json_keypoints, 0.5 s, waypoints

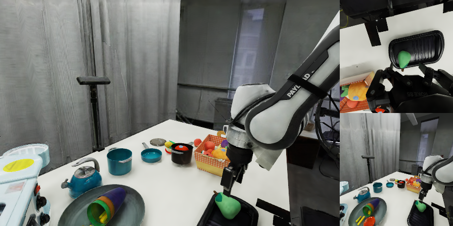R 407 -86 105, 0 0 -100, 16 99 0, 88. Camera 329 422 488, 54 -80 -27, -82 -57 5
{"arm": {"points": [406.9, -86.1, 225.5, 398.4, -139.0, 105.4, 415.4, -32.7, 105.6]}}

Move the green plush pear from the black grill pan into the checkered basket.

{"arm": {"points": [404.9, -79.6, 152.7, 389.7, -131.6, 32.9, 420.0, -28.4, 32.5]}}
